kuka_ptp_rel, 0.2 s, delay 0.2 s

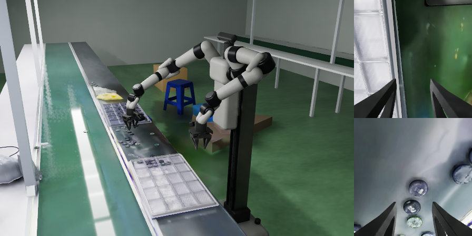R joints -50 38 -58 -68 -27 -9 -67, 508 -256 46, -1 -1 -100, 89 45 -1, 42. L joints -62 90 -82 -121 -5 19 -54, 301 332 131, 0 0 -100, -100 5 0, 41. Camera 939 1685 828, -33 -88 -34, -93 36 0

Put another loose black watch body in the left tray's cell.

R: PTP_REL {A1 0.23, A2 -0.30, A3 0.14, A4 0.43, A5 -0.32, A6 0.01, A7 0.15}
R: GRIP(42.3)
L: GRIP(42.1)
